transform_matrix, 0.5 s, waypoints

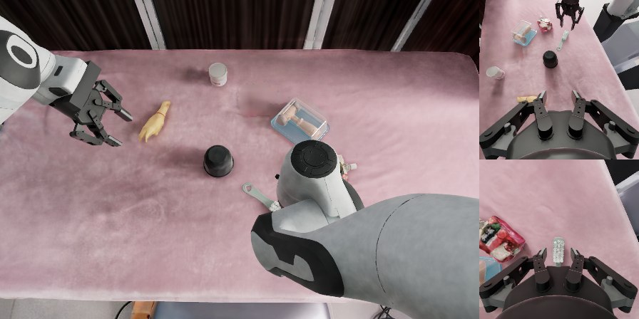R 425 -147 58, 0 0 -100, -81 59 -1, 54. L 587 231 197, -14 -48 -86, -96 27 1, 56. Camera 224 -40 862, 39 1 -92, -3 -100 -2
right matrix: -0.588 -0.809 0.004 0.425 -0.809 0.588 -0.004 -0.147 0.001 -0.005 -1.000 0.058; gripper: 0.054
left matrix: -0.228 -0.963 -0.142 0.587 -0.834 0.268 -0.482 0.231 0.502 0.008 -0.865 0.197; gripper: 0.056

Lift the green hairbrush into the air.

right matrix: -0.593 -0.806 -0.002 0.428 -0.806 0.593 0.000 -0.144 0.001 0.002 -1.000 0.019
left matrix: -0.226 -0.964 -0.142 0.585 -0.835 0.267 -0.480 0.231 0.501 0.010 -0.865 0.198
